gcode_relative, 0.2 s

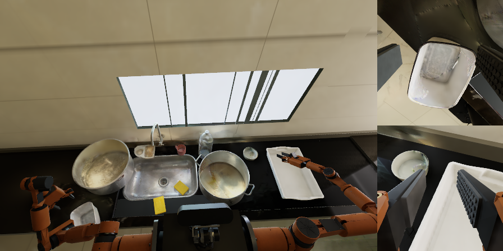R 530 -641 191, 72 26 -64, 33 -95 -1, 35. L 251 762 253, 4 7 -100, 72 -69 -3, 73. Camera -63 39 1269, 65 -1 -76, -4 -100 -2

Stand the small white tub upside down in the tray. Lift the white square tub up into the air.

T1 G91 G1 X0.0 Y0.0 Z0.0 A0.0 B0.0 C0.0 S36.2
T2 G91 G1 X-18.0 Y2.8 Z-18.2 A-1.4 B1.9 C-3.2 S72.6
